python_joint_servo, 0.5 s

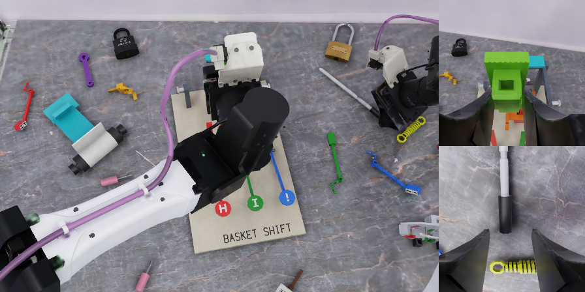R joints -12 128 95 -39 -22 -51, 477 -360 28, 37 32 -87, 68 -73 2, 47. L joints -53 106 85 5 -62 -15, 413 4 277, 97 18 -14, 18 -98 1, 28. Camera 5 6 868, 42 1 -91, 0 -100 -1
right.servo_j([-0.206, 2.227, 1.665, -0.682, -0.386, -0.893])
right.gripper.move(0.047)
left.servo_j([-0.925, 1.852, 1.481, 0.086, -1.087, -0.260])
left.gripper.move(0.028)

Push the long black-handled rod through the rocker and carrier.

right.servo_j([-0.193, 2.263, 1.677, -0.681, -0.394, -0.875])
right.gripper.move(0.046)
left.gripper.move(0.000)
